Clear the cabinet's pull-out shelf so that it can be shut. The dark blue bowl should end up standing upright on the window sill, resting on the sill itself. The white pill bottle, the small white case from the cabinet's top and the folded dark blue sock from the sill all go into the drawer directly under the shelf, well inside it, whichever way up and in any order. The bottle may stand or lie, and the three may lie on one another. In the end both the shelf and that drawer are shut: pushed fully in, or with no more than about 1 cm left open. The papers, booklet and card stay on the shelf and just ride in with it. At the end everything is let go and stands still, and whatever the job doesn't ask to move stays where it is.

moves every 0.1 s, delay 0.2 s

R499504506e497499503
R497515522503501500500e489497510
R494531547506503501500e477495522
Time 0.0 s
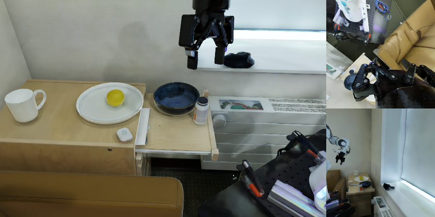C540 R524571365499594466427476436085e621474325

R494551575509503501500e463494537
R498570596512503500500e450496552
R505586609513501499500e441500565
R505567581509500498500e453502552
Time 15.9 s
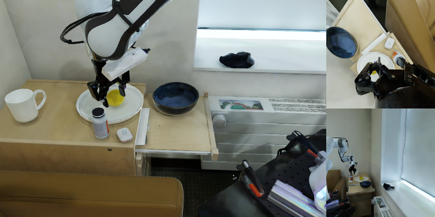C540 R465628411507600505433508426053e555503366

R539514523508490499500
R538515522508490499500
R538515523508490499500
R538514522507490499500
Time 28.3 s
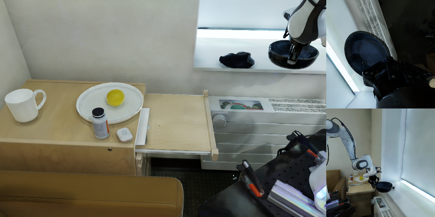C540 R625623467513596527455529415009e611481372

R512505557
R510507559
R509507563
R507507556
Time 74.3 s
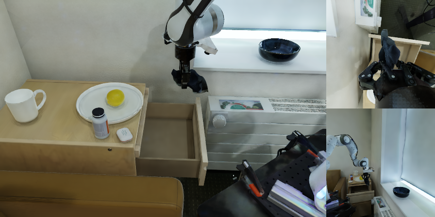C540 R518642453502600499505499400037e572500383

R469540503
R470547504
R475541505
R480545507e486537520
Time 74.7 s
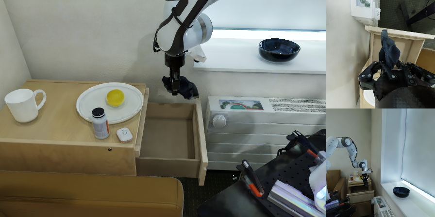C540 R511649451502600499505499400037e566506384

R484548508e488539521
R487553509
R489546509501501503490
R489548509500501503490
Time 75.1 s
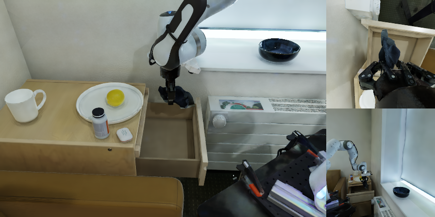C540 R508660450503600500506499400037e562514387

R489550509500501504490
R489554509501501504490
R489546509501501504490
R489549507501501504490
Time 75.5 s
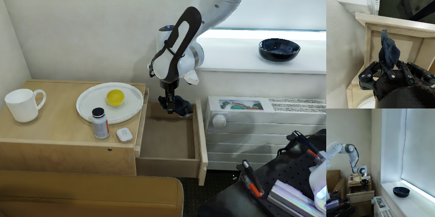C540 R508672450504600499506499400037e559523391

R489548506501501504490
R489544506501501504490
R489540505501501504490
R489535503501501504490
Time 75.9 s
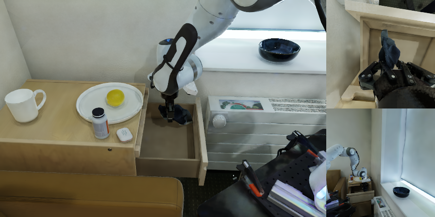C540 R508684450504600499506499400037e557531393

R489526504501501504490
R490523502501501504490
R490521502501501504490
R491520501501501504490
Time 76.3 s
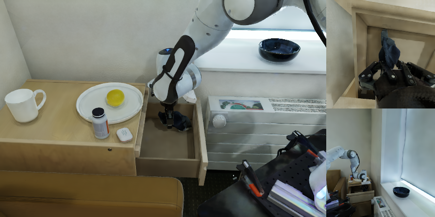C540 R508690450504600499506499400037e556537394

R491518501501501504490
R492518500501501504490
R493519499501501503490
R495522498500501503490
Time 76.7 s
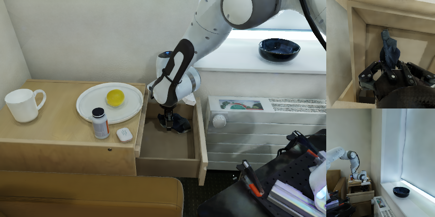C540 R507693449503600500506499400037e555539394

R496524498
R497524498
R498524499
R500523499
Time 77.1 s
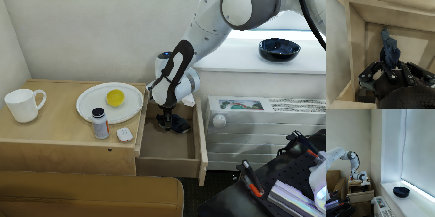C540 R505693449502600499506499400037e555540394

R500522499
R501522500
R500520501
R498514503501501503490
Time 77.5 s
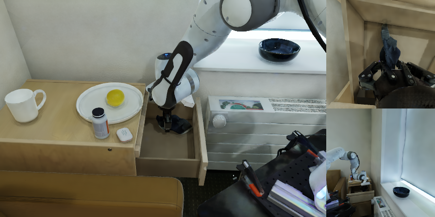C540 R505695448502600499506499400037e555541394

R496506504
R495499503
R495494502
R497494500
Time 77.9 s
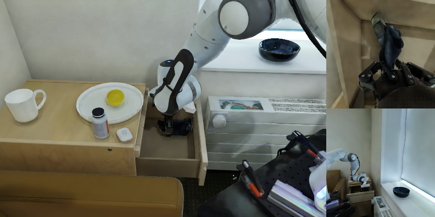C540 R506701448500600500505500400037e555546395

R499495498
R502496497
R503497497
R503497498
